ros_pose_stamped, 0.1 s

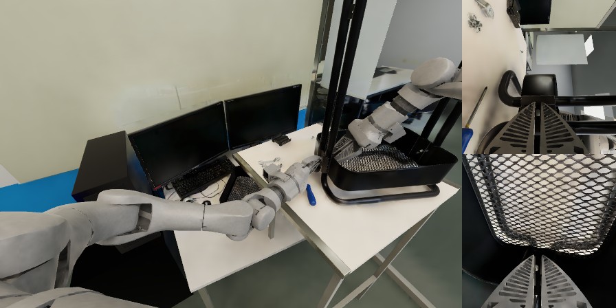R 645 -178 103, 10 52 -85, -95 -20 -24, 11. L 639 -128 102, 79 -61 -4, 3 -2 100, 8. Base. Head 13 36. Camera 47 35 547, 79 22 -58, 20 -98 -9
right_pose: {position: {x: 0.6447, y: -0.1781, z: 0.1032}, orientation: {x: -0.765, y: 0.582, z: 0.121, w: 0.248}}
right_gripper: {position: 0.0107}
left_pose: {position: {x: 0.6395, y: -0.1281, z: 0.1019}, orientation: {x: 0.645, y: 0.319, z: 0.306, w: 0.623}}
left_gripper: {position: 0.0078}
base: {forward: 0.0000, left: 0.0000, turn_left: 0.000}
head: {pan: 0.222, tilt: 0.633}

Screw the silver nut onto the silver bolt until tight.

right_pose: {position: {x: 0.6464, y: -0.1756, z: 0.1046}, orientation: {x: -0.770, y: 0.572, z: 0.105, w: 0.262}}
right_gripper: {position: 0.0109}
left_pose: {position: {x: 0.6395, y: -0.1281, z: 0.1020}, orientation: {x: 0.645, y: 0.319, z: 0.306, w: 0.624}}
left_gripper: {position: 0.0077}
head: {pan: 0.224, tilt: 0.634}
